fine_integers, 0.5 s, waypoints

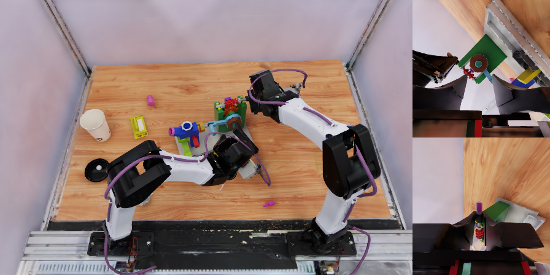R 457 -122 155, 73 -7 -68, -68 -21 -71, 18. L 344 -47 112, 84 -25 -48, -20 68 -71, 63. Camera -179 3 955, 51 4 -86, 1 -100 -4
45724,-12242,15503,-19392,16164,-9094,1798,34351,-4687,11204,-6902,20447,-7386,6337

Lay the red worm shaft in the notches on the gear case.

45632,-11905,15160,-19416,16148,-9004,0,34351,-4691,11215,-6897,20463,-7377,6353
